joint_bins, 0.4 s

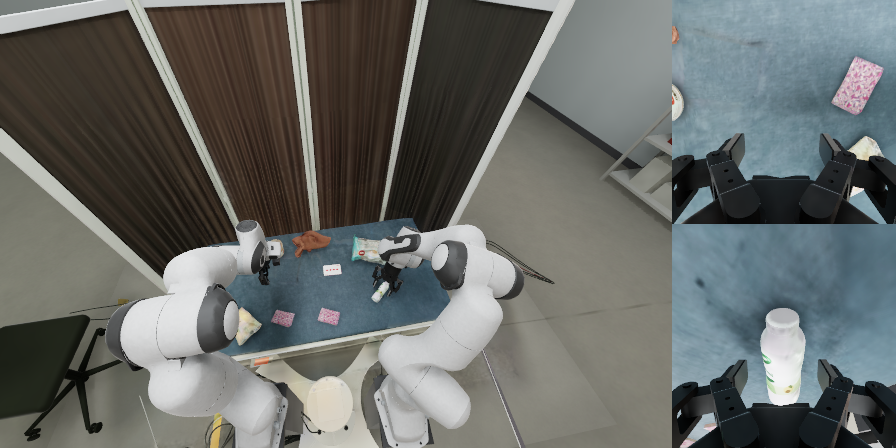R joints -48 31 38 -131 -3 129 -10, 414 -254 31, -38 34 -86, -68 -74 0, 66. L joints -34 -5 34 -146 5 142 36, 447 254 164, 0 1 -100, -100 -9 0, 70. Camera -124 -23 1151, 65 -3 -76, -6 -100 -1

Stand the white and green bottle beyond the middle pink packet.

127 129 129 128 127 127 129 198 128 128 128 128 128 128 128 211
